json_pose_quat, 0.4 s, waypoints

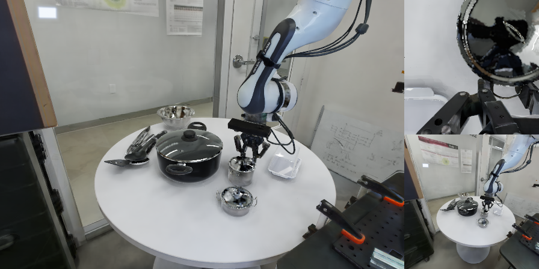R 535 -5 44, -6 12 -99, 92 39 -1, 31. Camera 37 552 518, 74 -51 -45, -56 -83 3
{"arm": {"position": [0.535, -0.005, 0.044], "rotation": [0.057, -0.550, -0.833, -0.032], "gripper": 0.031}}

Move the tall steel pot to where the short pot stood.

{"arm": {"position": [0.516, 0.049, 0.140], "rotation": [0.058, -0.580, -0.812, -0.034], "gripper": 0.000}}
